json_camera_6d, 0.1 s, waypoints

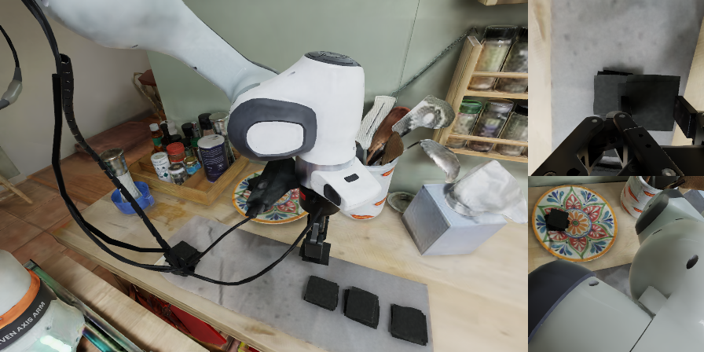R 102 139 506, 5 82 57, 30 -56 77, 45. Camera 524, -7 -81 -58
{"arm": {"position": [0.102, 0.139, 0.506], "rotation": [-0.951, -0.132, 0.279, 0.304, -0.557, 0.773], "gripper": 0.045}}

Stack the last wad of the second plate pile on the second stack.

{"arm": {"position": [0.112, 0.176, 0.498], "rotation": [-0.941, -0.140, 0.309, 0.332, -0.569, 0.752], "gripper": 0.034}}
